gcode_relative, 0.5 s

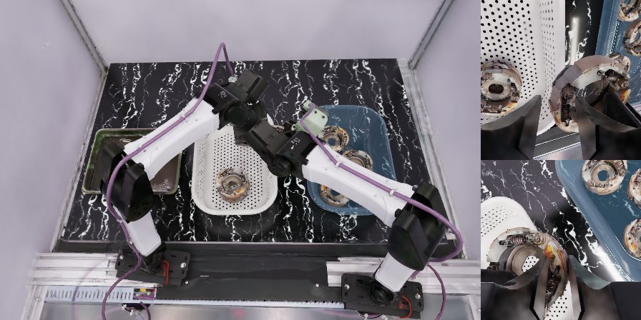R 307 -38 199, 78 -21 -59, -41 -88 -23, 24. L 317 46 195, 38 -27 -88, 13 -93 34, 41. Camera -161 -2 973, 47 10 -88, 13 -99 -4

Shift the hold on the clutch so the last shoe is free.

T1 G91 G1 X-0.2 Y-0.5 Z0.6 A0.1 B-0.1 C0.0 S0.0
T2 G91 G1 X-1.0 Y-0.2 Z-1.2 A-0.5 B0.1 C0.0 S0.0
